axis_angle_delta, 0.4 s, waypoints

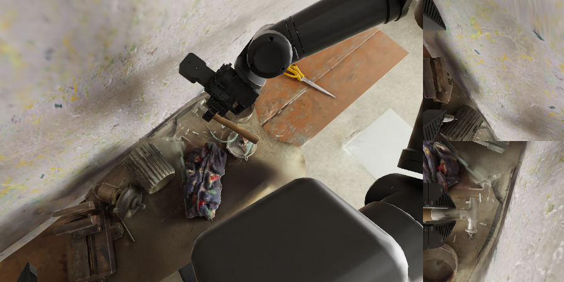R 409 -113 181, 25 13 -96, 48 -88 0, 19. L 267 443 305, 73 -34 -59, -40 -91 2, 108. Camera 145 28 839, 26 -14 -95, -48 -88 0

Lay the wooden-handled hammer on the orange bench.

right position: 3.9 -7.6 -1.3; rotation: 0.20 -0.49 -0.85 3.6; gripper: 0.0
